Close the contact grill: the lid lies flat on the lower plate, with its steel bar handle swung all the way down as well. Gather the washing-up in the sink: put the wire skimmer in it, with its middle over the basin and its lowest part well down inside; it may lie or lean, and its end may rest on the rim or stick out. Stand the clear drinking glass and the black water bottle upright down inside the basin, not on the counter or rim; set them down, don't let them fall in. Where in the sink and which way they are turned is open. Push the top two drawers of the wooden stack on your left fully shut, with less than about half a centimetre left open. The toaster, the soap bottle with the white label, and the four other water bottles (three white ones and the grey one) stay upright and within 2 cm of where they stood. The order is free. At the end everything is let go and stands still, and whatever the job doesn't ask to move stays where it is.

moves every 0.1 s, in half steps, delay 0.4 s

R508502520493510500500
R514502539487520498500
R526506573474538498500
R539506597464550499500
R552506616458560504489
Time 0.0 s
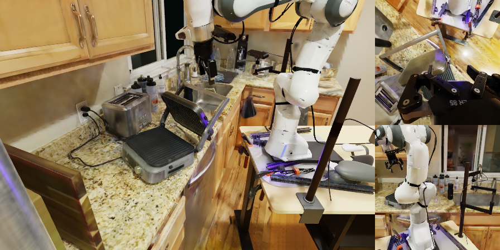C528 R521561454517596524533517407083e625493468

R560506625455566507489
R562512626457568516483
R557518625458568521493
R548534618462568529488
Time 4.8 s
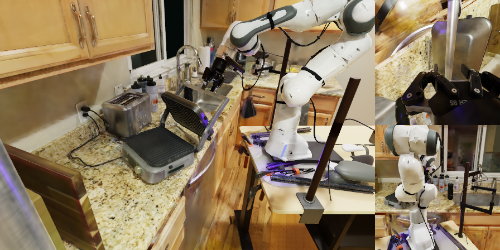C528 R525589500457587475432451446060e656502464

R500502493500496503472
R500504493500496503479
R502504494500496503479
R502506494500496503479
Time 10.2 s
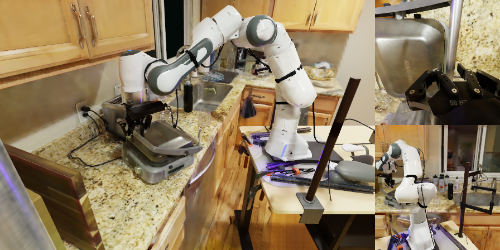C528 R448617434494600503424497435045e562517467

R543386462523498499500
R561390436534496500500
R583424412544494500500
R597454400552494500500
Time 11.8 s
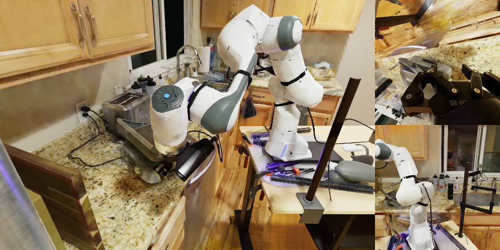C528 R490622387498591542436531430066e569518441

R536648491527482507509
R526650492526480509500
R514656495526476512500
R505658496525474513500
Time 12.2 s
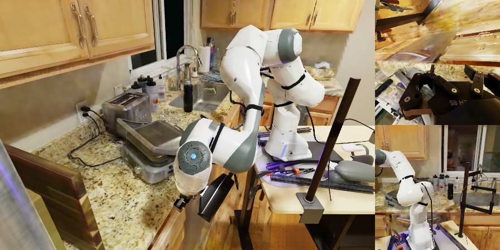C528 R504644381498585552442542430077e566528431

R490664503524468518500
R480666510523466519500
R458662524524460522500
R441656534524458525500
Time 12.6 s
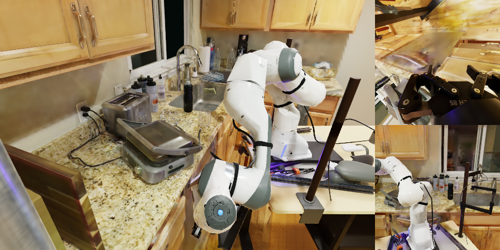C528 R514669379493579561450550429083e564542421

R414624544520460527500
R394592547516464526500
R377546544510474520500
R366510542505484516500
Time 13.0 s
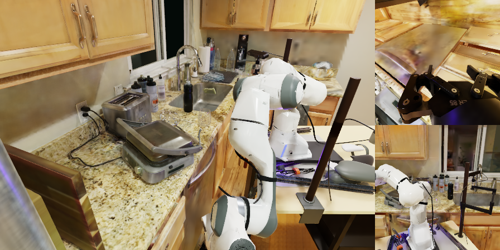C528 R517695381479572566461556427083e565560412

R369486534503490512500
R379478531504492508500
R396482528504494505500
R410488526504494505500
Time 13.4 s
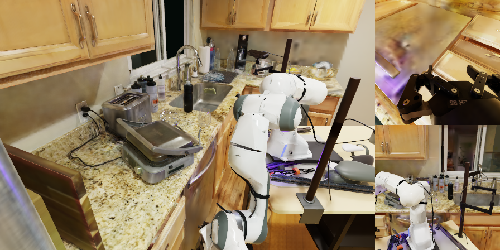C528 R507712389464565566467558425083e566574410

R422492523504492505500
R428494522505492506500
R430492521505492506500
R426492523504492508500
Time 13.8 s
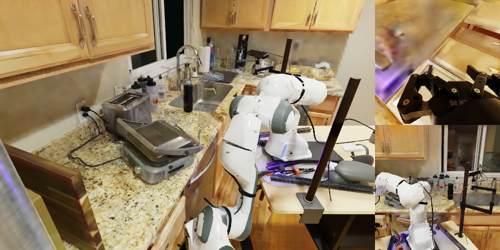C528 R494711393462565566467557425084e563577412

R425490525504492508500
R423488528504492508500
R420488529504492508500
R420486529504492508500
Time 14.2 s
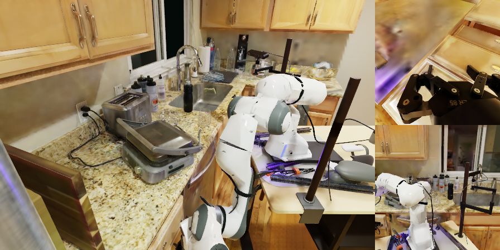C528 R490712394463565566467557425084e562578414

R420486529506492509500
R422486530506492509500
R423486528506492509500
R423486528507492507500
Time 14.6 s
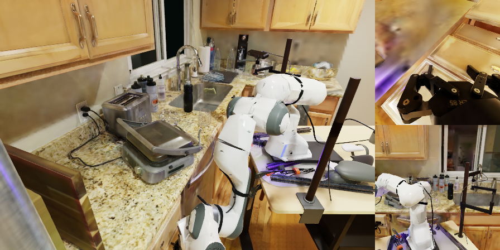C528 R488712395463565566467557425084e561579415

R423486528505492506500
R423486528505492506500
R423486528506492509500
R419486530506492509500
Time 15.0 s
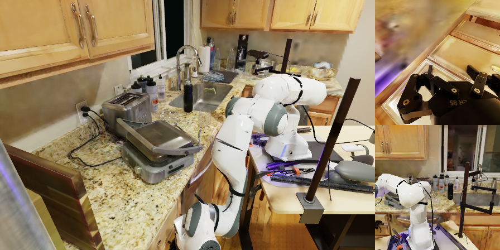C528 R484712397463565566467557425084e560580416

R419486530506492509500
R421484531506492509500
R421484531506492509500
R421482531507492507500
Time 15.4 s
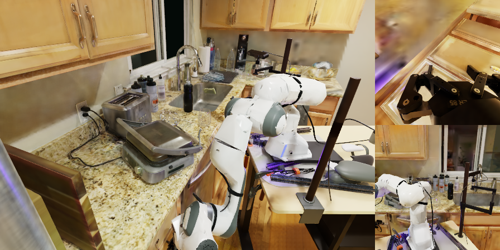C528 R483712397463566566467557425084e560581416

R421482531507492507500
R421482531507492507500
R421482531507492507500
R421482531507492507500
R419482533507492507500
R421482534507492507500
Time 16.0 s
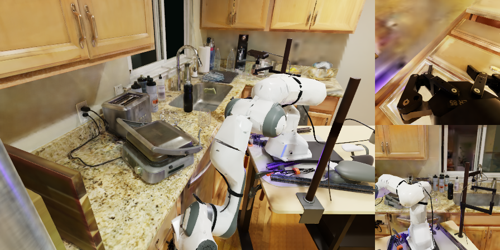C528 R483713397463566566467557425084e560582416

R480490508504496505500
R540500482500500500500
R571492470
R598482460
R605434465500504500500
R600384474500510497500
R587328496496518492500
R575288515492522487500
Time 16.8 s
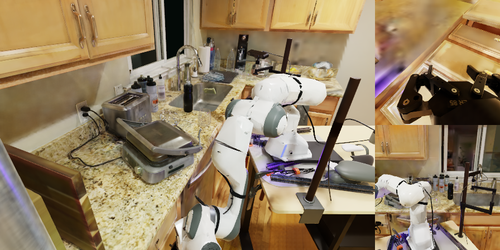C528 R488715393464568564468556423083e561581415

R562270540488526482500
R556270563484528478500
R548278584482526474500
R543288598480524473500
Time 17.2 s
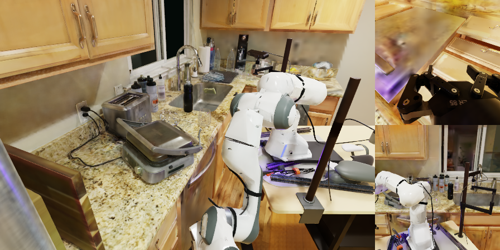C528 R504706384470572563467554423083e564570413

R536300610482520474500
R530308615480518476500
R524318624481516479500
R521324628481514482500
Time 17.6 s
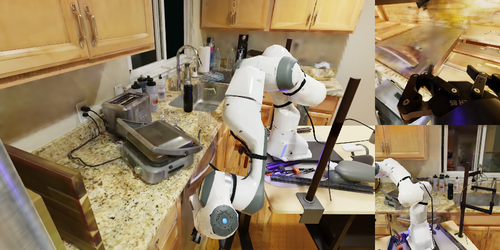C528 R511676386488581558461550423083e564541422

R515332639482512484500
R513338645483510485500
R511346656485506487500
R510352660485504489500
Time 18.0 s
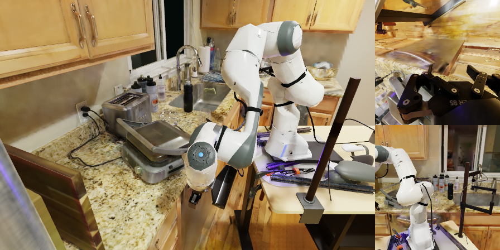C528 R513650398505588548459546421083e569519440

R509362665487504491500
R506370670487502493500
R505380674487500493500
R504388676488500496500
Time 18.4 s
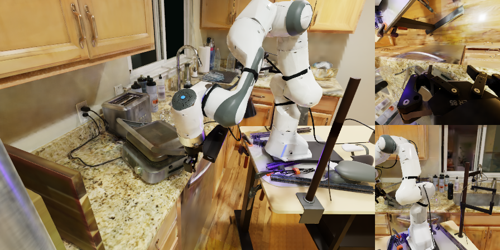C528 R511628415515592537458540418083e581504454

R506398677490498497500
R507406678491498499500
R509414679492496501500
R509420679490496503500
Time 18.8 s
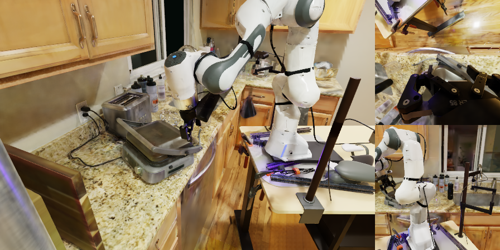C528 R508610438519594529459534415083e595497463

R512428681492494504500
R513432684493494507500
R513440684496492509500
R511444686496492512500
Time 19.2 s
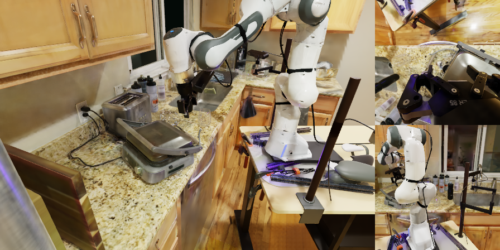C528 R505597463518595524461529413083e604494468

R509452689498490516500
R511456693500490517500
R514462695500490520500
R517466695502490521500
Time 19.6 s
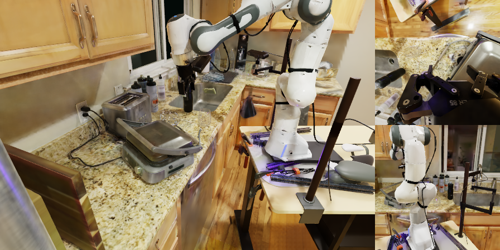C528 R504588490515597519462523410083e610493472

R521472693502490524500
R523478690502490524500
R527486685500492527500
R526496682499492529500
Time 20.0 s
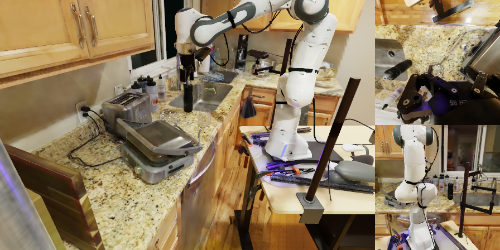C528 R503583517504599516464516408083e613493475

R529510682499494532500
R528522683501494530500
R530538680501496533500
R530548680503496534500
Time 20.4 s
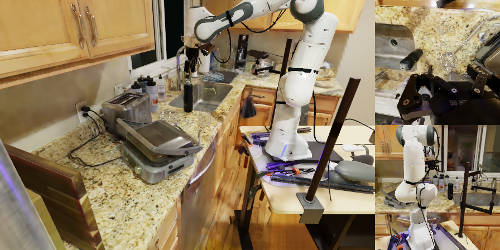C528 R505580546489598516467511406083e615493478

R524564665503498530500
R518574649504500525500
R498578612505500516500
R480578582504500508500
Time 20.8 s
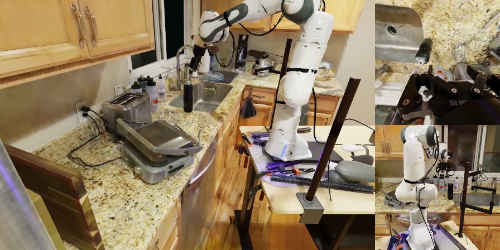C528 R509583572470594514468503405083e611494483

R469568554
R464558536
R472532524
R485512521
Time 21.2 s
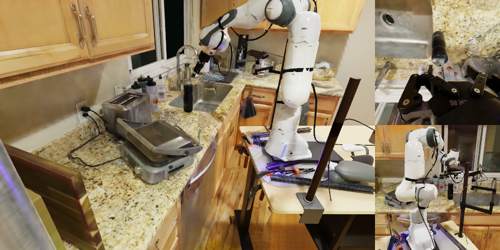C528 R512594592456589514467499406083e601497489

R495496516
R501488516
R502488514
R502490511
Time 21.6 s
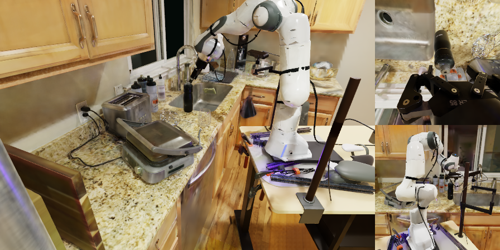C528 R508604595456589515467499406083e592500493

R501492506
R500496503
hold
R498500496
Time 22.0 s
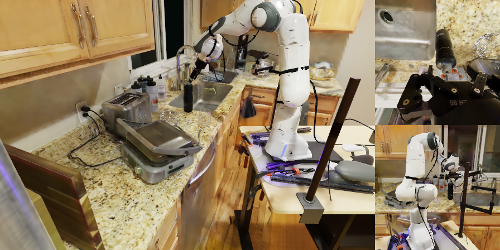C528 R508604597456589515467500406083e591501494

R500500497
R500500497
hold
hold
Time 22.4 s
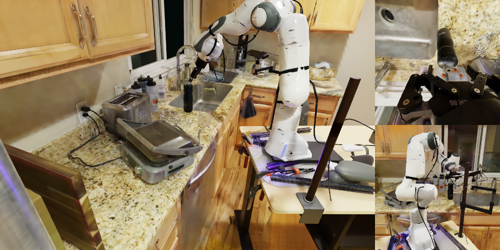C528 R508603598456588516467500406083e591501494

hold
R494520508
R488538513
R480554518
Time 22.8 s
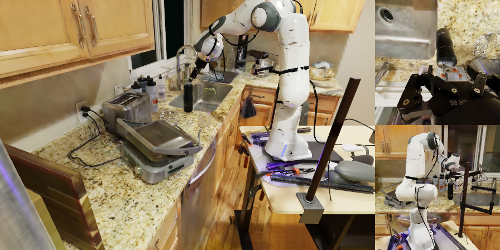C528 R507603597456588515468500405083e591501494

R475562521
R472560522
R472554522
R476544522506502499500
R480538520506502499500
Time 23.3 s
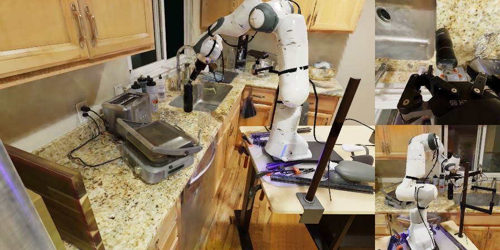C528 R506607597455588513468498405083e589503495

R483530520506502499500
R487526518506502499500
R491518516506502499500
R495510514506502499500
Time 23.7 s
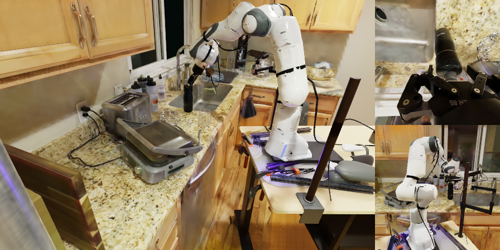C528 R503615599455589513468498405083e583506498

R496504512
R497502510
R497502510
R499502509
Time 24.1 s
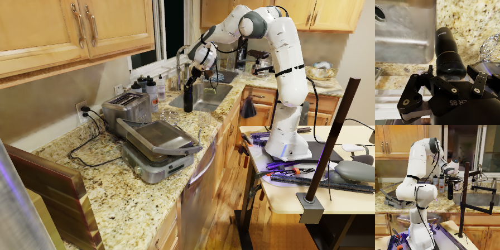C528 R501618599456589513468498405083e580508500

R499502504504502501460
R500500500503500500460
R501500496502500501460
R502498494500500500460
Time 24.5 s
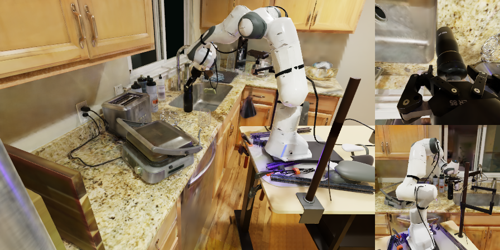C528 R500618600456589514468499405083e580509500

R503498492500500500460
R503498492500500500460
R503498492
R503498492
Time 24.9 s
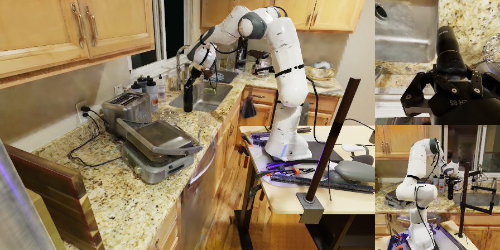C528 R500618601455588515468500405066e580509500

R503498492
R505498494
R505498494
R505498494
R505498494
R505498494
R505498494
R505498494
R505498494
R504498495
R501498496
hold
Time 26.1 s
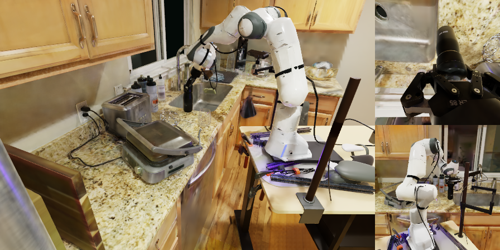C528 R500618601455588515468500405066e580509500

hold
hold
hold
hold
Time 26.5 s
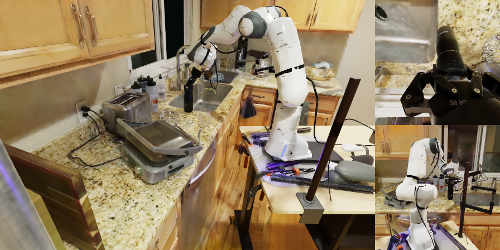C528 R501618600455588515467500406066e580508500

hold
R499476502
R500454503
R499428522500504500490
R499410539498506499490
R494418577498512499490
R488436609497518498490
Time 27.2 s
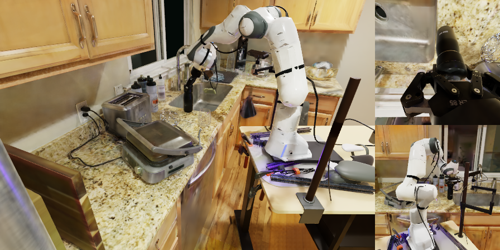C528 R500617600455588515468500405066e581508500

R481488639498520496490
R473538661497522493490
R468596664499520492490
R458636660499518492490
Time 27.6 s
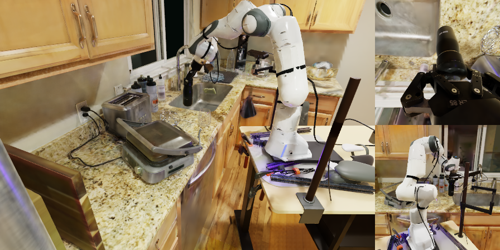C528 R500605604454587517465500406066e583507499

R451664640499514494490
R447674622498512499490
R448676603497510500490
R450674593499508502490
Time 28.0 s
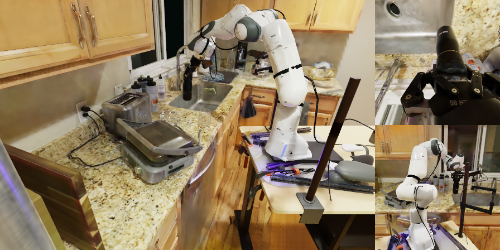C528 R499605622456587521457500410066e577515507

R451672578500506503490
R454672568501504506490
R460664555501504506490
R466654547501504506490
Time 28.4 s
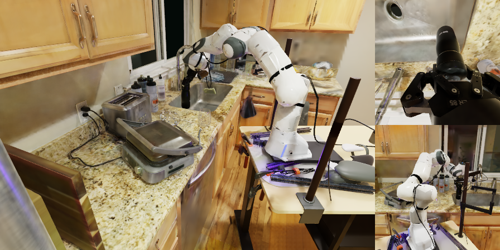C528 R495629635460589521454501411066e568534520

R475634538501504506490
R479616532500506507490
R486596527500506507490
R488582523500506507490
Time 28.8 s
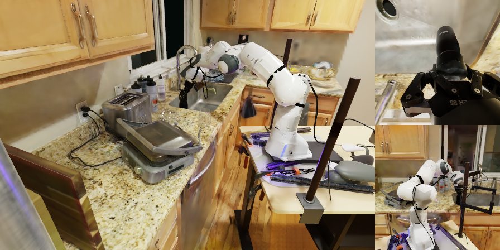C528 R490652641461590521454501411066e565554529

R492568521501506506490
R494562518501506506490
R495554516501504506490
R497550515499504504490
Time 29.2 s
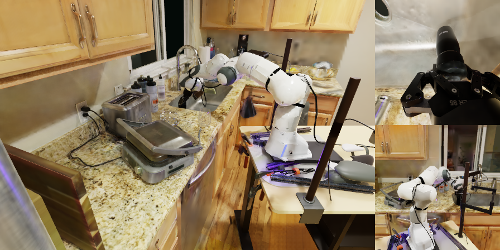C528 R488668643461589521454501411066e565569532

R499540514499506504490
R502530514499506504490
R503524512498506503490
R503520510498504503490
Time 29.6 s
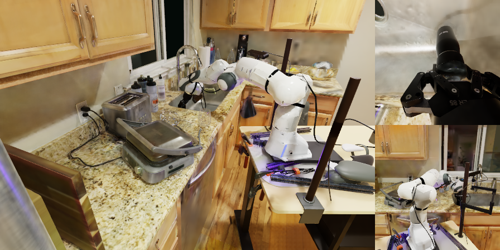C528 R487675644460589522454501411066e566577533

R503520510
R504522508
R505520506
R501512506
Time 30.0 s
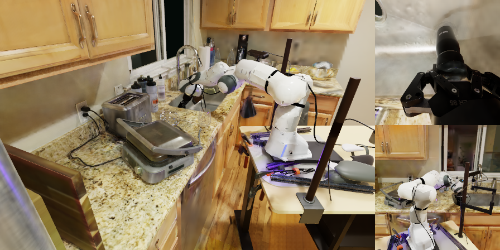C528 R487677645459589522454501411066e567580534

R498504503
R498504499
R498506496
R500506497
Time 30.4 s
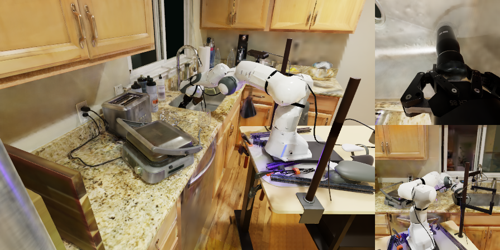C528 R488679646458588522452500412066e568583534

R501504496
R501504496
R502504497
R502504497
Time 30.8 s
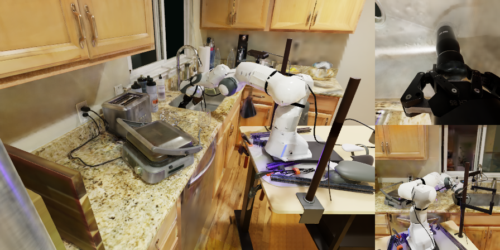C528 R487678646458588522452500412066e568584535

R501502498500500500518
R500500500500500500518
R500498500500500500518
R500498500500500500513
R498468503
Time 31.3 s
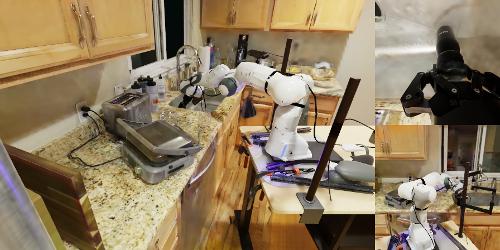C528 R487679646458588522452500412066e569584535

R495442504
R497398500
R502360494
R520332465500492497500
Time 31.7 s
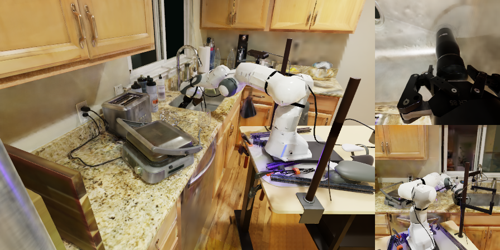C528 R488681645459589522452499412083e568585535

R535316434498484496500
R556322395496478495500
R572336362494474495500
R587356336494470495500
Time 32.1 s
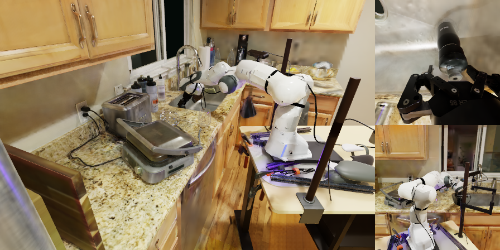C528 R487671648458588523452500412083e568578534

R595372317494468495500
R602386307494468498500
R604394304496468499500
R607402304496470502500
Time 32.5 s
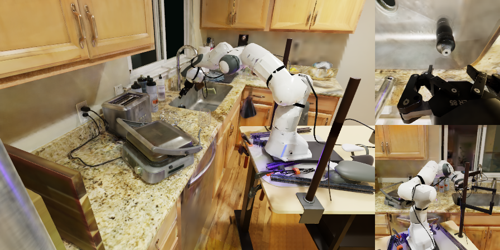C528 R490647642456588520461502408083e568551530

R607408304498470503500
R607416301496472505500
R605420300496472505500
R603428296495474506500
